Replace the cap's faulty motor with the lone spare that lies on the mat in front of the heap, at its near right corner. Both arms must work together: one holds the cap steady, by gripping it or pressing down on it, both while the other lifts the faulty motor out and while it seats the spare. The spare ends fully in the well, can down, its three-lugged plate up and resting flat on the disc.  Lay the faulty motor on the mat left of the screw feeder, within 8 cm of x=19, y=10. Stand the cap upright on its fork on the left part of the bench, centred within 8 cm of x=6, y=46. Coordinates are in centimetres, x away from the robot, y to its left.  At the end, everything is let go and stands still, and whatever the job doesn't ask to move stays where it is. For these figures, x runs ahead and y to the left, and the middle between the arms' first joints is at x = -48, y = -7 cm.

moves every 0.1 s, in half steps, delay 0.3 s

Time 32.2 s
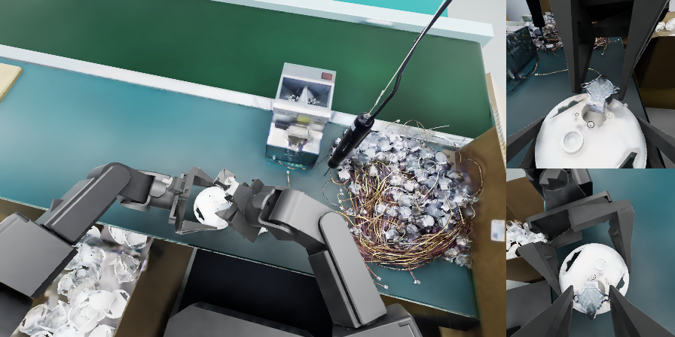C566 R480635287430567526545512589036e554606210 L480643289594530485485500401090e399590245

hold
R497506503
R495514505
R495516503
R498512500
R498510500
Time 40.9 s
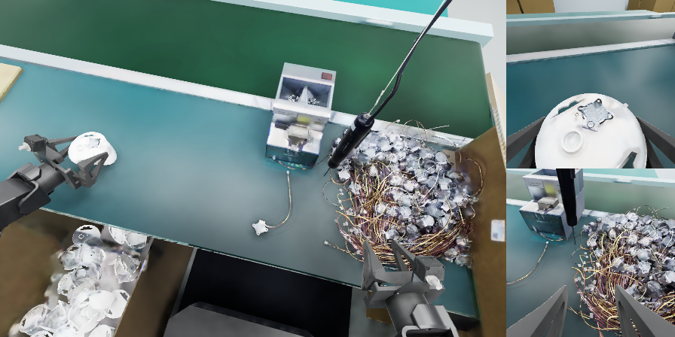C566 R554624267499543590600499501048e563618147 L399643330549530582586499449090e377590225

L498500500500500500514
L499496504500500500511
L495496503502498500508
L487490507
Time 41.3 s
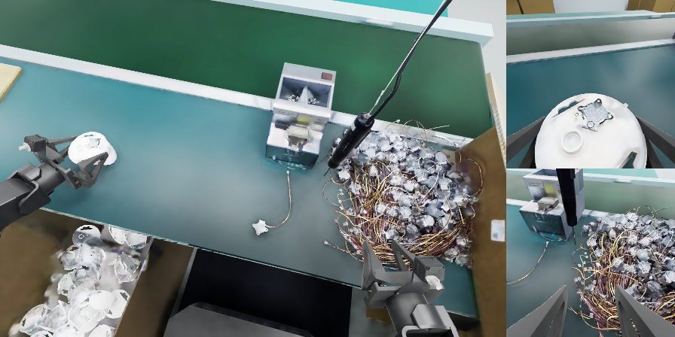C566 R554624267499543590600499501048e563618147 L399643330549530582586499449091e377590225

L487490505
L487488505
L476482487
L464474470
L463446458
L462416462
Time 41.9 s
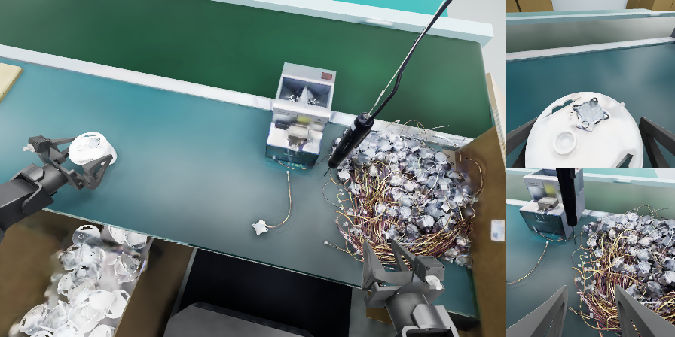C566 R554624267499543590600499501048e563618147 L400644329549531582586498449100e376591222

L503402472507512504500
L541412475507522504500
L569440481505526505500
L576464481503526505500
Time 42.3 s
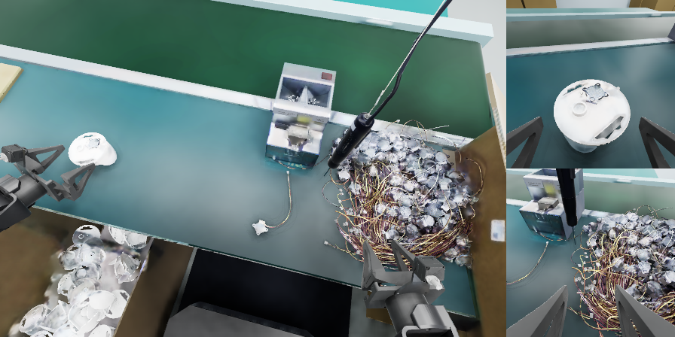C566 R554624267499543590600499501048e563618147 L394636320549534581586498449100e370590213

L570476484501526506500
L572482484502526508500
L573480486502526510500
L574472490504526507500
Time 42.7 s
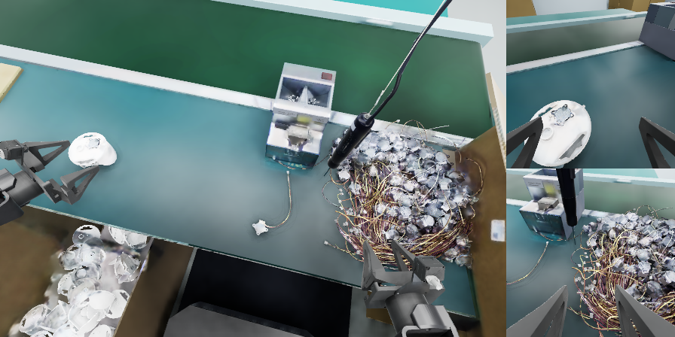C566 R554624267499543590600499501048e563618147 L406630316560534573577499437100e368588210

L577470493503526505500
L578474491503528505500
L575478487503526505500
L577484485503526505494
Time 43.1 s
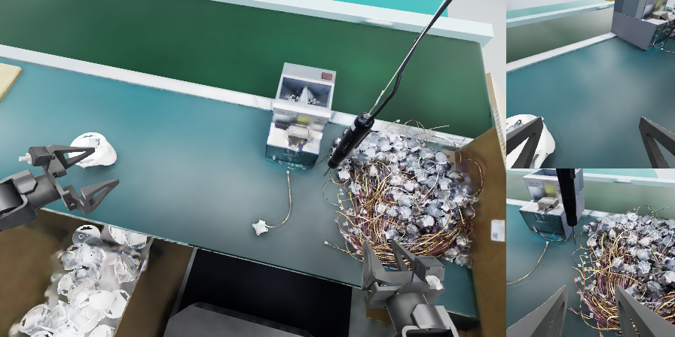C566 R554624267499543590600499501048e563618147 L419631311569539561565501424100e368588212

L580486480503530505494
L576486483503528505493
L572486484503526505490
L575490479501528506491
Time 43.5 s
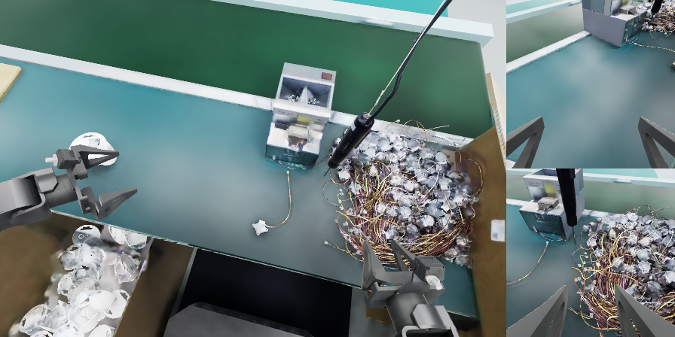C566 R554624267499543590600499501048e563618147 L432631306577544547551503414096e370588216

L575490479501528506500
L576490481503528505494
L576490481503528505494
L572490482503526503500
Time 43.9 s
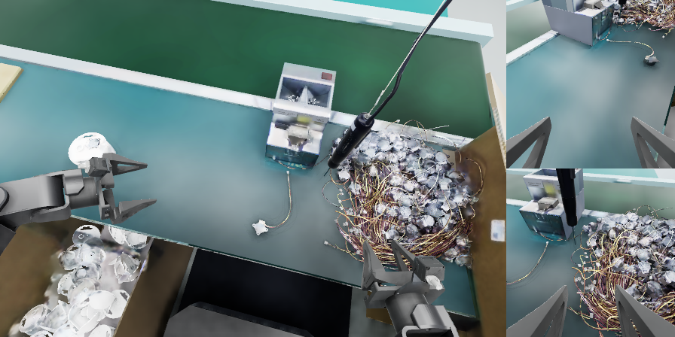C566 R554624267499543590600499501048e563618147 L445632300582548531534503406083e374589221

L573490480503528505494
L573492480501528506494
L572490482503526503500e545510538
L570496484503526505493e547508540
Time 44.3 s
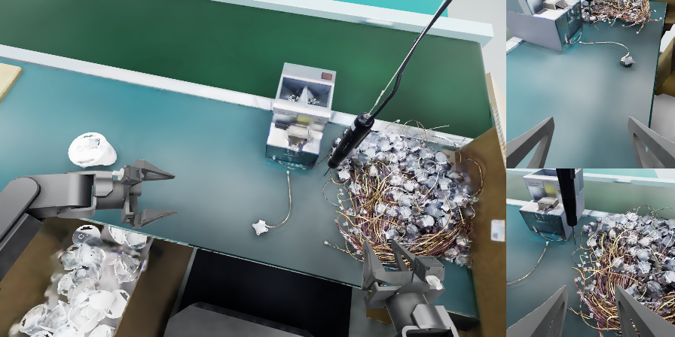C566 R554624267499543590600499501048e563618147 L458634294584552514515503401075e379590227

L570500482500528506494
L563498488500526506500
L565502494501520504500
L563514488501518506500
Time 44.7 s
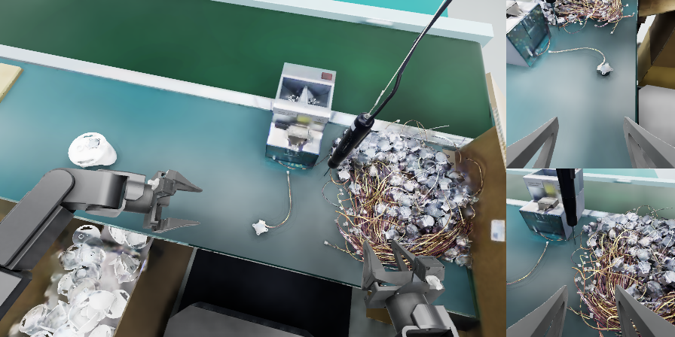C566 R554624267499543590600499501048e563618147 L471636287583556497495502400065e387592233

L557512488501516504500
L554508495502514501500e538490536
L544508503502510501500e532484535
L536512503501508504500
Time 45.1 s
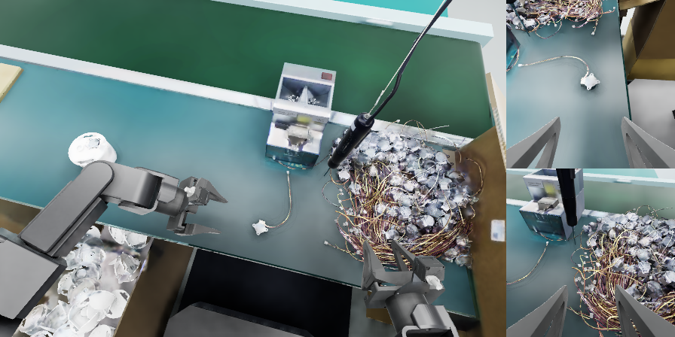C566 R554624267499543590600499501048e563618147 L485640281579559483479500402063e397593240

L534508504500506502500
L522502507
L517496510
L517496510504502501500
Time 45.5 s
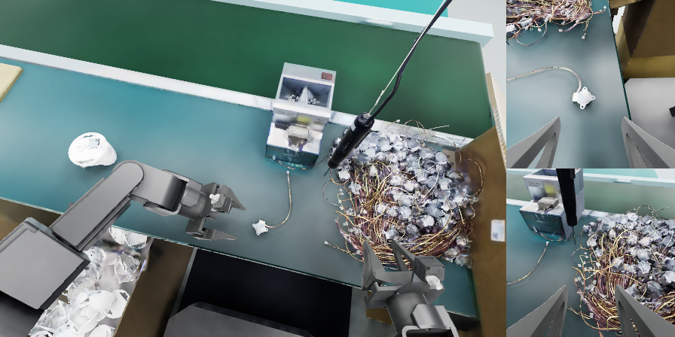C566 R554624267499543590600499501048e563618147 L492643279577560477473499404063e403593244

L518498508502504501500e514482523
L521494509e515480525
L515492511502504500500
L515494511
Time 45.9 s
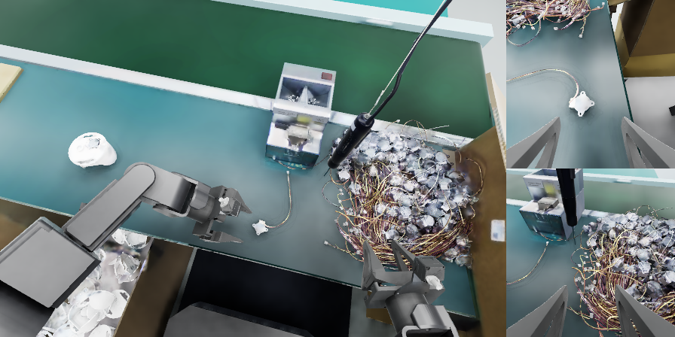C566 R554624267499543590600499501048e563618147 L494645278576561476471498404063e405593245

L517498508504504501500
L513492509
L508488515
L504486516
